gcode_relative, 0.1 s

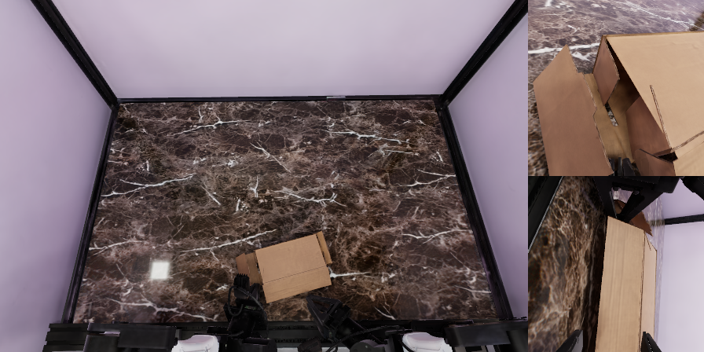R 83 -56 52, 61 71 -35, 39 12 91, 42. L 124 86 14, 82 -29 -49, -17 -95 28, 2. Camera 40 58 908, 42 0 -91, -1 -100 -1

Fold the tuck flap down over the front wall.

T1 G91 G1 X-0.1 Y0.2 Z0.3 A0.0 B0.0 C0.0 S41.6
T2 G91 G1 X0.0 Y0.0 Z0.0 A0.0 B0.0 C0.0 S2.6
